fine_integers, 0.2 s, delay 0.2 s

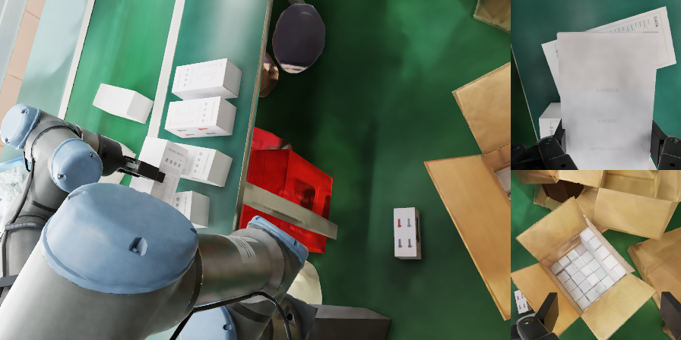R 368 -309 1148, 46 0 -89, 2 -100 1, 88. L 212 572 895, -1 0 -100, -7 100 0, 68. Camera 205 -175 1584, 10 57 -81, 34 -79 -51
36782,-30923,114806,30457,387,7416,8759,21217,57184,89492,1144,-31333,0,6778

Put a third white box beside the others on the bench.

36783,-30923,114809,30457,387,7416,8760,27670,61559,91447,-3737,-31138,-33,6760
